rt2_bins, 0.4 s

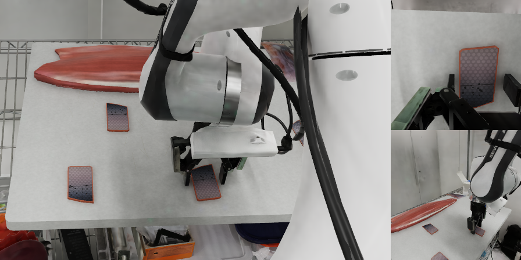R 550 -13 38, 0 0 -100, -5 100 0, 63. Camera -126 180 744, 74 -18 -64, -13 -98 13

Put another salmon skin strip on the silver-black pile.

0 128 128 128 128 128 128 72
